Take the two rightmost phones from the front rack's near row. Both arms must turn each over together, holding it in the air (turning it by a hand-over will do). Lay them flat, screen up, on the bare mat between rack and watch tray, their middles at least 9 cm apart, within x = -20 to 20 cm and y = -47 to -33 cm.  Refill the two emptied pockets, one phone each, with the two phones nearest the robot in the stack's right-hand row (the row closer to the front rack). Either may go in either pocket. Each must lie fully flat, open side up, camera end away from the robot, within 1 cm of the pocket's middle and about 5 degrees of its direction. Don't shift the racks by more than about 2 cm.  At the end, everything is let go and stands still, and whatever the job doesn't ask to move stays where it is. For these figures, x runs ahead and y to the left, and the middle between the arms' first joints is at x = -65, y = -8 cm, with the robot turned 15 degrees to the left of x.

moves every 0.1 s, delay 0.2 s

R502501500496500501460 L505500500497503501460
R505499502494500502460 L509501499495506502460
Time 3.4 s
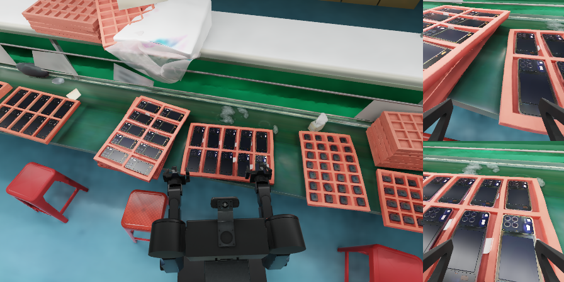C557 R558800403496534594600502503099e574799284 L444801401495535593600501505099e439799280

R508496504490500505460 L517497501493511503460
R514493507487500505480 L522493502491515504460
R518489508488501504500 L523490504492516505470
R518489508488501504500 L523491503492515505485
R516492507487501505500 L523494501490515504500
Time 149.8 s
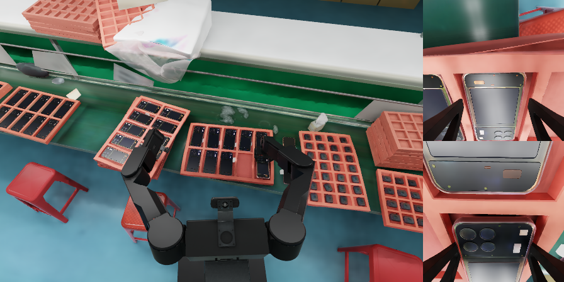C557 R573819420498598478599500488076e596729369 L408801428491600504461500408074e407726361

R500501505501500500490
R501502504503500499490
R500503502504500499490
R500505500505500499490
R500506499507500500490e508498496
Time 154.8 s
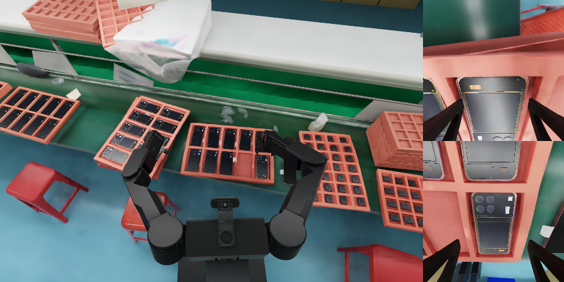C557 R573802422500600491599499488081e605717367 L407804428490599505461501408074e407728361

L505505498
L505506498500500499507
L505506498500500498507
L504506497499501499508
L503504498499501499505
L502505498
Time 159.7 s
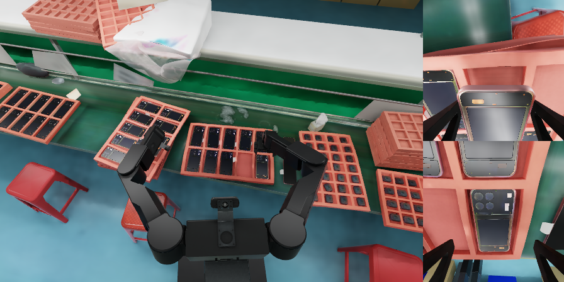C557 R573800421500599490599499486096e605717367 L412792426491600503457499410076e405720361

R469482504506505507500 L533500493500521508490
R465486503506504507500 L533498494500521507490
R464488503505505507500 L534497495500522507490e512485509
R462492501505505508500 L535498494500522507490e514485510
R458494500505504508500 L537497494500521507490
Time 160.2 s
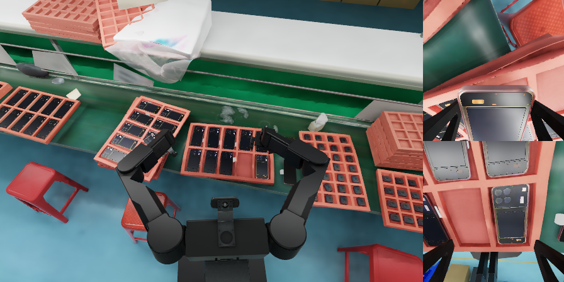C557 R563791422491600499596508473097e606715366 L424791423480598508430491429076e406716362

R457493499504503508500 L541499495500522507490
R458491501505503508500 L542501494500523507490
R459490502505504508500 L539500495500522507490
R459491500505505508500 L538501494500522507490
R459491500505504508500e488529502 L539501494500522507490
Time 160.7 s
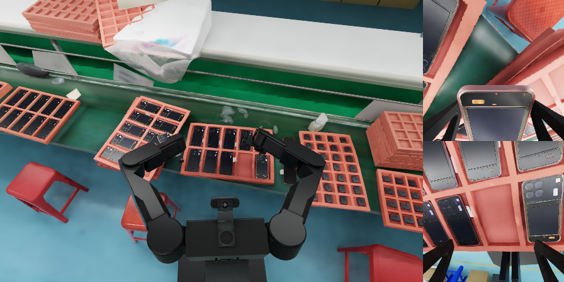C557 R550788423483598508592519465097e604720367 L437791420473595513414482452076e412711366

R458491499504504509500e486531501 L540502493500522507490
R458491500505505509500 L539502493500522507490
R459489501505504509500 L538502493500522507490e531488512
R459489500505504509500 L537503494500522507490e532489511
R461490500505505509500 L538503493500521507490
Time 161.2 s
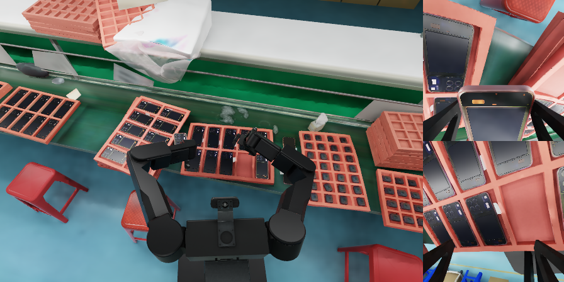C557 R535785423475595518584531456097e599732367 L452792418468592522406472483076e422707371

R459492499504505509500 L538504492500521507490
R460492500504505508500 L538505491500521507490
R460495503504504508500 L537503493500521507490
R462499505504504507500 L537503493500522507490
R469507506502503505500 L534502494501520506490e526501504
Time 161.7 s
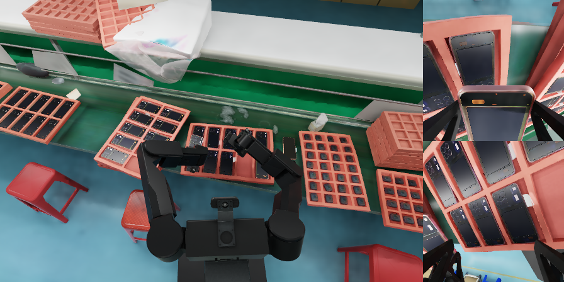C557 R520782424467590529576543451097e590745367 L467794415467589532409461515076e435703375

R475511506500502504500 L530502494500517505490e520505503
R485512508500503502500 L525506491499513504490
R491507506 L518507493500509502490
R491506504 L518507492499508502490
R491506505 L516505495500508502490
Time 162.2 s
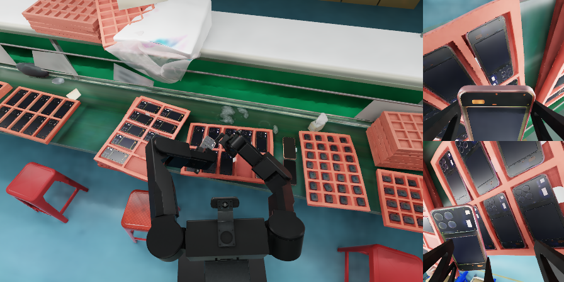C557 R508785426464587533572549450097e580752367 L479794413469586540420453538076e444702377

R491508505 L517505495500508503490e505513501
R491508503 L517503496500508502490e502514501
R492508503 L515510491498505499490
R491508503 L512510491498505501490
R491508503 L512508493499506502490
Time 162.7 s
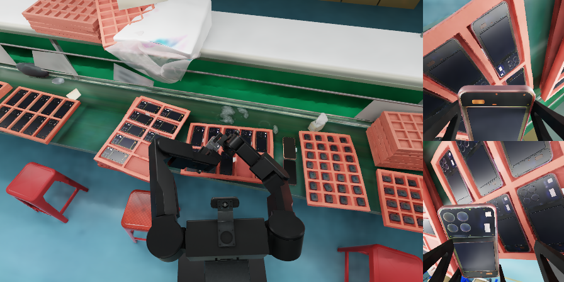C557 R506787428463587534571550450097e577753367 L484793414470585544426450545076e446703377

R492506501 L512506494499505501490e501514501
R495505500 L512505494499504501490e500514501
R496504500 L509509493
R496504500 L504508495
R496503499 L504506496
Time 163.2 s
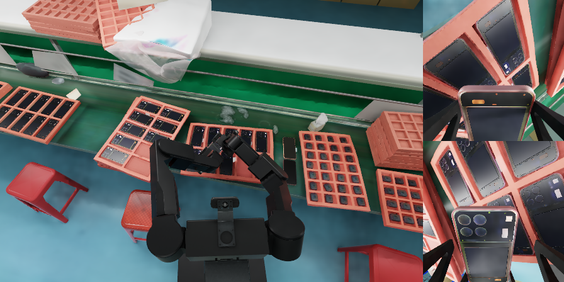C557 R505788429463586534570550450097e576753367 L486794412471584545430449549076e447706378

R496503499 L504506496
R495502499 L503505497
R498501500 L502502499
L502500500
hold
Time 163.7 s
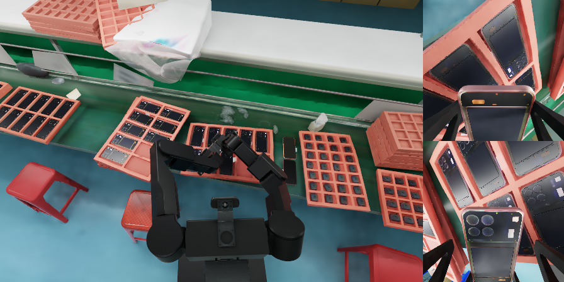C557 R504789428463587533570550449097e575754367 L486796411471585544430450550076e447707378

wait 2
R498504502499499501500
R496507503
R498507502
R496505501498499500500
R495505501
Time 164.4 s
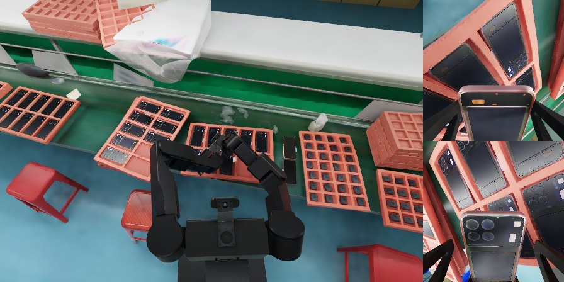C557 R504791430462586533570550449097e574754367 L486796411471585544430450550076e447707378

R496506502498499500500
R497503501
R497503501
R496502503499499501500
R495502501
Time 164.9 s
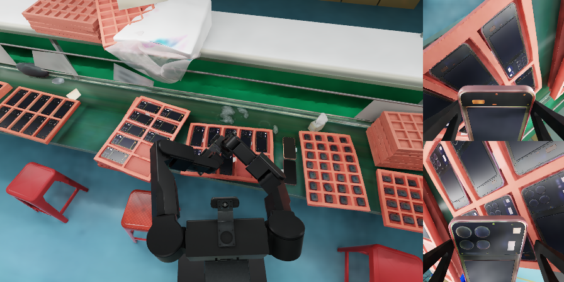C557 R503795430461587530570549448097e573754368 L487796411471585544430450550076e447707378

R498500501
R498497501
R498496501
R498496500
R498496500
R497496501501499500460
R498496501501499500460
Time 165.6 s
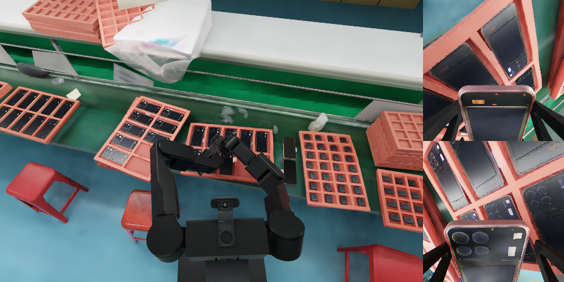C557 R502796430461587529570549448097e572754368 L487796411471585544430450550076e447707378

R498498500500499500460
R500499499500500500460
R500499499500500500460
R500500499500500500460
hold
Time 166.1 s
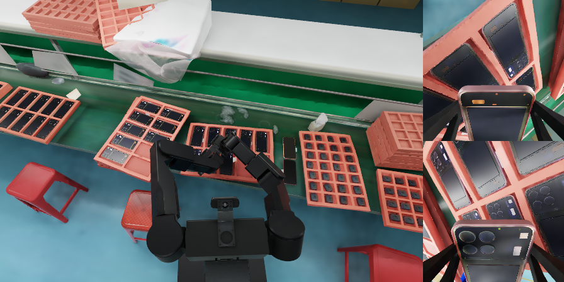C557 R502795431461587529570549449076e572753368 L487796411471585544430450550076e447707378

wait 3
L499500501500500500522
L499500501500500500522
L499500501501500500520
R499499501
hold
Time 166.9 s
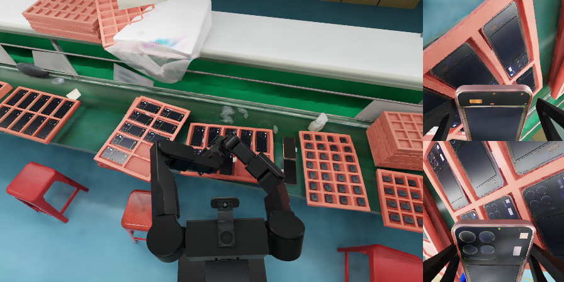C557 R502796430462588529570548448076e572753368 L487796411471585544430450550095e447707378

hold
hold
R507499509 L495500491
R514498517 L489500484
R531502517497497495490 L482499476497499498500
R546504515494495492490 L472497476495495495500e459506494
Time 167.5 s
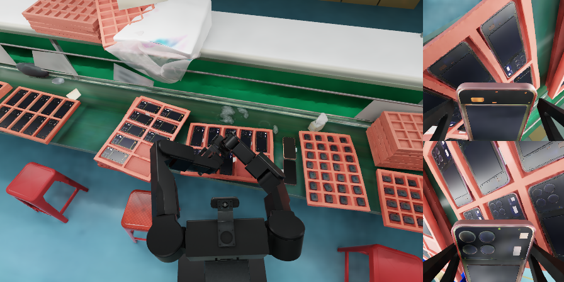C557 R500795431458586528571550450076e573752369 L486795410471584545429449549096e445708377

R543505514496498491490 L478496483496495496500e463508494
R538507504495496491490 L484498490495493493500
R533510491492491491490 L487499493494491490500
R538510490492489488490 L483495495493488488500
R546507494493490487490 L475495497493486490500
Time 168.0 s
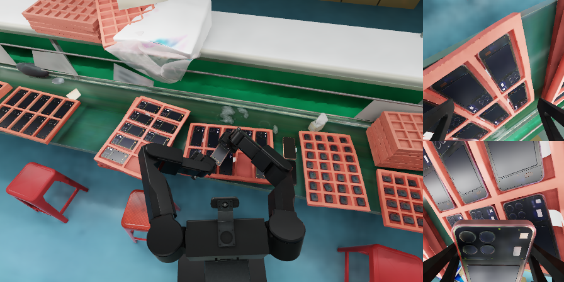C557 R514798431464593511582537457076e579739373 L477793404475589537420459545096e430710374

R545507494493490487490 L478495496493487490500
R543508493493489488490 L482495496493488489500
R543509492493490488490e508487500 L479495496494488489500
R545508493493491488490e508488500 L478495497494488490500
R539511494493492490490 L481496497494489491500
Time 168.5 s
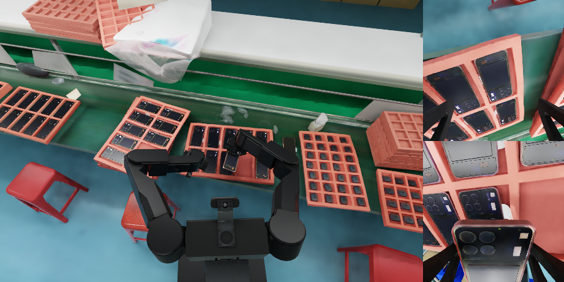C557 R529802425480598492595518473076e582730375 L467791403484596525407477530096e416711368

R535511497495494491490 L484496499495490492500
R528509499496496493490 L487498499496492494500
R523505501498498495490 L488500500497493496500
R517506504500501496490 L490500499497494496500
R513507505501502497490e497495502 L490500499497495496500
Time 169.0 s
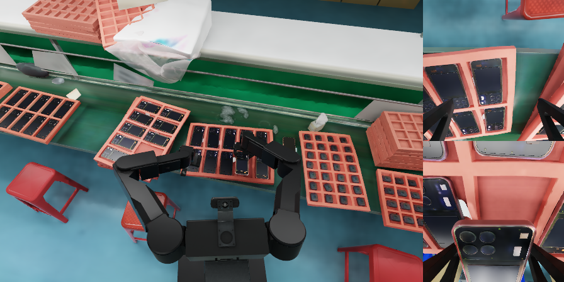C557 R541808420494598479599503488076e583728375 L461788403494599516402491517096e405713362

R511510505e495496503 L489500500497494497500
R510507504 L490500500497494498500
R507504506501501498490 L492501500498496498500
R504505504 L491500500498496497500
R504508503 L490501499497495497500
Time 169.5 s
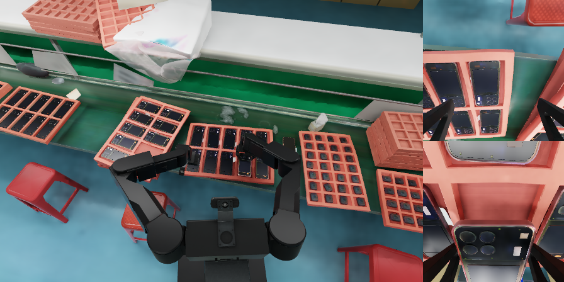C557 R545812420496598478599501487076e583728375 L458787402498599512401496512096e402713359

R503508502 L491501499498495498500
R503506502 L494501499499497499500
R502504501e494498502 L496502499
R502502502e495496502 L497502498
R503500502 L497502498
